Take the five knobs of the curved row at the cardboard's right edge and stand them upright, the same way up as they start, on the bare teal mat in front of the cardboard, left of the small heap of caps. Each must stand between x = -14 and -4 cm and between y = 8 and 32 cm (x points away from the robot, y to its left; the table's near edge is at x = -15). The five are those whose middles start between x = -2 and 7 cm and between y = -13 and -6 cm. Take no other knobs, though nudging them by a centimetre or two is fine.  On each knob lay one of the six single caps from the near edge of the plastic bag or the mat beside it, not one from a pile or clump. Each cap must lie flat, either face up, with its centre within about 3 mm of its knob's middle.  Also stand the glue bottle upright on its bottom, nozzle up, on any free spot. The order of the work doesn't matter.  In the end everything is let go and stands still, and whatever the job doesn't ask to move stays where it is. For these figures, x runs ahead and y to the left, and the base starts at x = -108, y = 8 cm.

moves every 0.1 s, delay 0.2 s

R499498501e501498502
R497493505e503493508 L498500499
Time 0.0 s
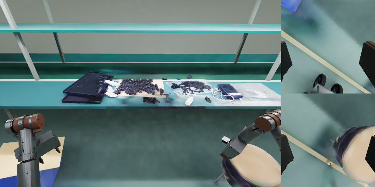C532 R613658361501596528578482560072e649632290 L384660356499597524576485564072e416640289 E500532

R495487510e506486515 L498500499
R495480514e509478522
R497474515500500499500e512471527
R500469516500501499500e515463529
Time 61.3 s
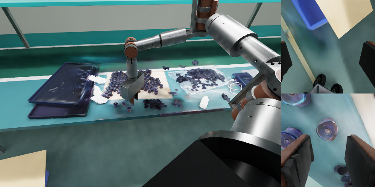C544 R489637383501600501553499585031e561543395 L333658265485597519524485596072e397638230 E465543

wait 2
R508500510e511501502
R529499536500502501500e535503504
R556499563500506501500e563505504
R578500573500507500500e577508499
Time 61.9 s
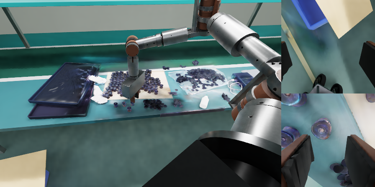C544 R493636389499600500552500585031e570543395 L332658265485597519524485596072e397638230 E465543

R589502567500507500500e579509492
R584503552500507500500e569508487
R555502528499505500500e542505489
R523501510499503500500e517502495
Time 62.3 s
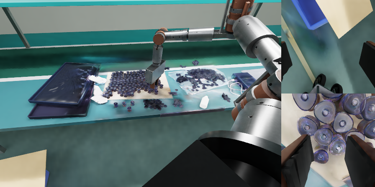C544 R528636418500600501560500580031e596545394 L333658266485597519524485596072e397638230 E465543

R504501502
hold
hold
hold
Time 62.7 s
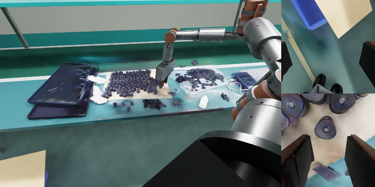C544 R534637420501600499562500579031e604547393 L332658265485597519524485596072e397638230 E465543

hold
R498503499
R495506499
R497509499
R500511500
R501511500
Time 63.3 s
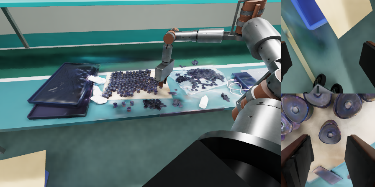C544 R533639420500600499562500579031e603547393 L333658265485597519524485596072e397638230 E465543

R500509499
R500506499
R500504500
R501502500500500500482
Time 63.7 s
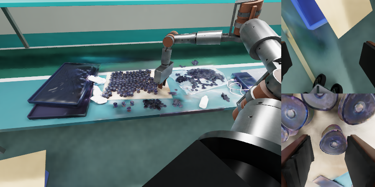C544 R533642419500600499562501579031e602548393 L333658265485597519524485596072e397638230 E465543

R501501500500500500482
R500501500500500500493
R500500500500500500493
R500500500500500500493
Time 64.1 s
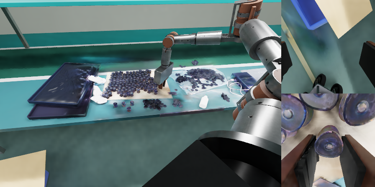C544 R532643419500600499562501579021e602548393 L333658265485597519524485596072e397638230 E465543

R500495500
R500488501
R499486501
R499486500
R500486500
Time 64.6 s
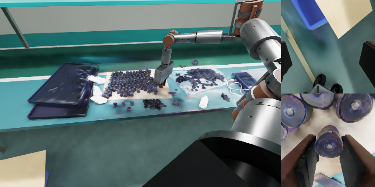C544 R533640420501600499562500579021e602547393 L333658265485597519524485596072e397638230 E465543

R500490501
R499495501
hold
hold
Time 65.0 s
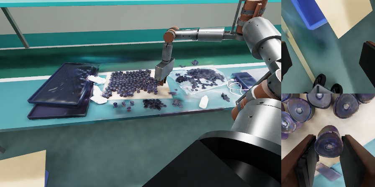C544 R533636420500600500562500579021e602546393 L333658265485597519524485596072e397638230 E465543

hold
R497500499e497500501
R489500496501502500490e491499503
R479500492501504500490e483498505
R470499488500505500490e475497506
R463499484500507500490e468497507
R457499479500508500490e463497506
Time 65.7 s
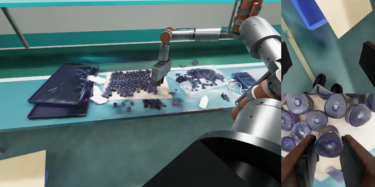C544 R525635416500600500566500575021e596545394 L333658265485597519524485596072e397638230 E465543

R452500474500508500490e458496505
R450500469500508500490e455496503
R450501464500509500490e453496501
R451501461500509500490e452497498
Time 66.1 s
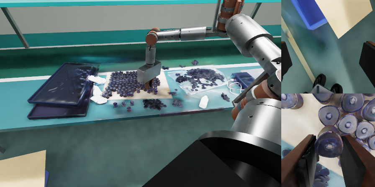C544 R505635406500600500576500565021e579544396 L333658265485597519524485596072e397638230 E465543

R454502458500509500490e452497496
R459503457500509500490e455497493
R462502456500508500490e456498491
R468502460500508500490e461499490
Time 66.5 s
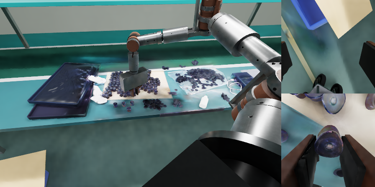C544 R485635388499600500586500552021e560542395 L333658265485597519524485596072e397638230 E465543

R473503463500506499490e465499490
R479503468500504499490e471500491
R485502476499504500490e480500493
R492501486e490500496
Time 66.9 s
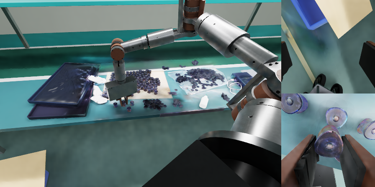C544 R473637373501600501590499543021e546542391 L333658265485597519524485596072e397638230 E465543

R497500495e496500498
hold
hold
hold
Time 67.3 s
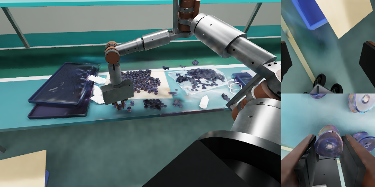C544 R471637369500600500591500541021e542542390 L333658265485597519524485596072e397638230 E465543

hold
R501506500
R501512500
R500513500
R500511500
R501510500
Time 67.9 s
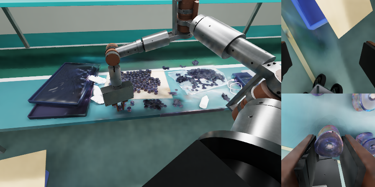C544 R471640369500600499591500541021e542543390 L333658265485597519524485596072e397638230 E465543

R501507500
R500505500
R500504500
R500502500500500500514
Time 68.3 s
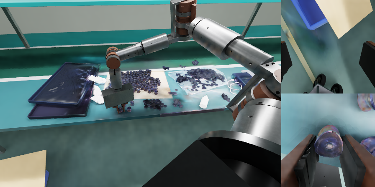C544 R471643369500600499591500541021e541545390 L333658265485597519524485596072e397638230 E465543

R500501500500500500507
hold
hold
hold
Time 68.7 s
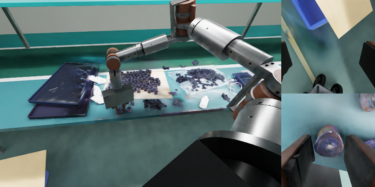C544 R471644369500600499591500541028e541545390 L333658265485597519524485596072e397638230 E465543

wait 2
R500494500
R500488500
R499486500
R500486500
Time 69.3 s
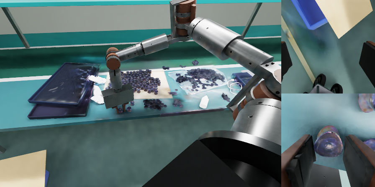C544 R471642369500600500591500541028e541544390 L333658265485597519524485596072e397638230 E465543

R500486500
R499491501
R499497500
hold
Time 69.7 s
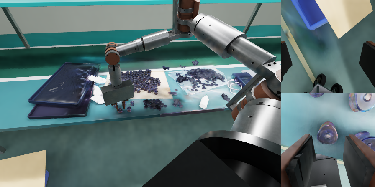C544 R471637369500600500591500541028e542542390 L333658265485597519524485596072e397638230 E465543

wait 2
R503500505500502500500e504500501
R512499516501505500500e515500506
R525498530501509500500e531502511
R538497542500513500500e546503514
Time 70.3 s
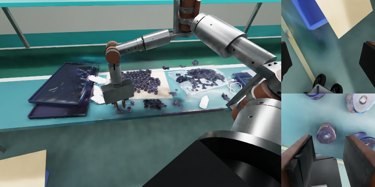C544 R473637371500600500593500538028e547542391 L333658265485597519524485596072e397638230 E465543

R550497549499516501500e559504513
R562498554500520501500e570505511
R571498552500522500500e575507505
R577499547500522500500e578508498
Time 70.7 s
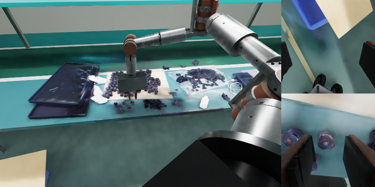C544 R494635392500600500599500515028e569543395 L333658265485597519524485596072e397638230 E465543

R580500540500522500500e578508491
R583501533500522500500e577509484
R579502524500520500500e570509479
R569502514499518500500e559508477
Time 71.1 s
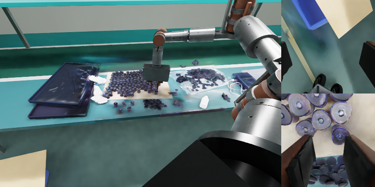C544 R528635409500600500598500483028e600546393 L333658265485597519524485596072e397638230 E465543

R559503508499516500500e549507477
R543502504500511500500e535505481
R526501502500506500500e521503488
R509500501e508501495
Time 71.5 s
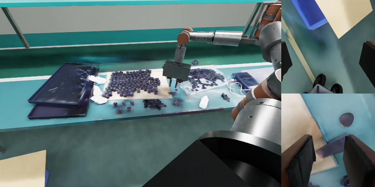C544 R554636414500600499592499461028e621549385 L333658266485597519524485596072e397638230 E465543

hold
hold
hold
hold
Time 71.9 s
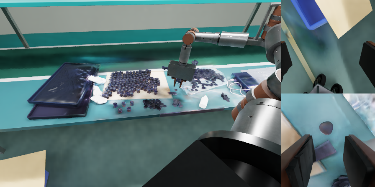C544 R556636414501600499591499459028e624550383 L333658265485597519524485596072e397638230 E465543

R500503500
R499505500
R499505500
R499505500
R500504500
R500504500
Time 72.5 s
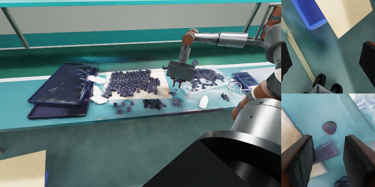C544 R555637414500600500591500459028e624550383 L333658265485597519524485596072e397638230 E465543

R499504500
R500503499
R500503499
R500503500
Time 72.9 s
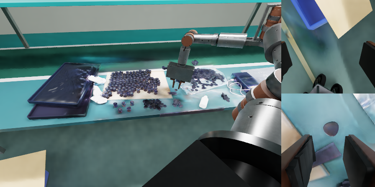C544 R555639414500600500591500459028e624550384 L333658265485597519524485596072e397638230 E465543

R500502500
R500502500
R500503500
R500503500
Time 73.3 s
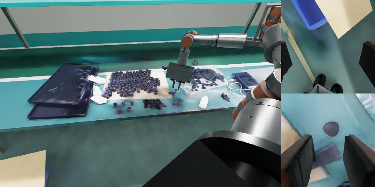C544 R554640414500600500591500459028e623550384 L333658265485597519524485596072e397638230 E465543

R500502500
R500502500
R500503500
R501503500
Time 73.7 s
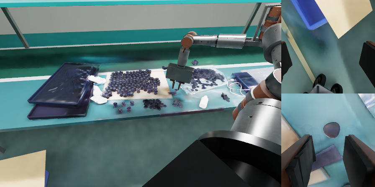C544 R554641414500600500591500459028e623550384 L333658265485597519524485596072e397638230 E465543

R501502500
R500502500
hold
hold
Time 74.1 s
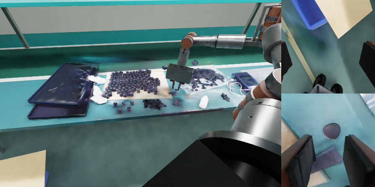C544 R554642414500600500591500459028e623550384 L333658265485597519524485596072e397638230 E465543

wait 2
R502503499
R504506498
R503506499
R501504500
